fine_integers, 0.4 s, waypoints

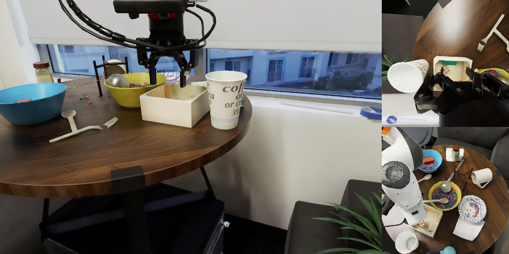R 526 -41 90, -6 -2 -100, -41 91 1, 71. Camera 153 -481 245, 64 64 -42, 70 -72 -2
52558,-4144,9000,6397,-30156,71,7098

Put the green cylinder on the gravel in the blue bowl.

53092,-5315,8288,6237,-30180,629,7036
